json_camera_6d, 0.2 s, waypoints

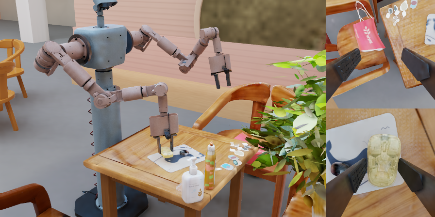R 14 215 1816, 6 98 18, -93 12 -35, 60. L 368 -141 2140, 17 98 10, -81 20 -55, 82. Camera 888, 0 -94 -34
{"right": {"position": [0.014, 0.215, 1.816], "rotation": [0.367, 0.151, -0.918, -0.929, 0.122, -0.351], "gripper": 0.060}, "left": {"position": [0.368, -0.141, 2.140], "rotation": [0.564, -0.014, -0.826, -0.808, 0.201, -0.554], "gripper": 0.082}}

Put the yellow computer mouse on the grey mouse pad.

{"right": {"position": [0.031, 0.230, 1.831], "rotation": [0.429, 0.141, -0.892, -0.901, 0.144, -0.410], "gripper": 0.047}, "left": {"position": [0.368, -0.141, 2.140], "rotation": [0.563, -0.014, -0.826, -0.808, 0.201, -0.554], "gripper": 0.082}}
